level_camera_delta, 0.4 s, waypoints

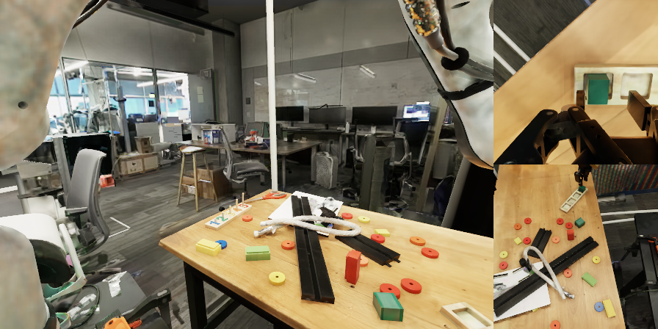R 397 301 204, -2 100 1, -17 -1 98, 42. Camera 375, -1 22 98, 100 3 0

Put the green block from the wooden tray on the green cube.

R506541499500500498501
